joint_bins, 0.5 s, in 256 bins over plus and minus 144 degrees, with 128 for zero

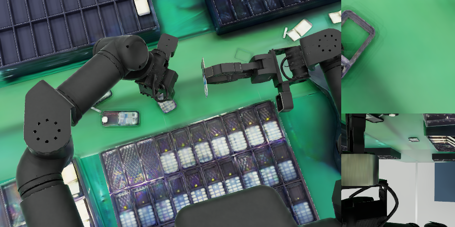R joints -27 -39 12 -68 83 -87 -31, 424 -123 169, 14 99 1, -1 -1 100, 37. L joints 91 168 74 -64 138 65 43, 450 1 18, 0 0 -100, -60 -80 0, 18. Camera 152 59 1030, 22 -6 -97, -27 -96 0

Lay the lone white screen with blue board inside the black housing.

128 128 128 128 128 128 128 63 127 120 133 123 129 129 121 67
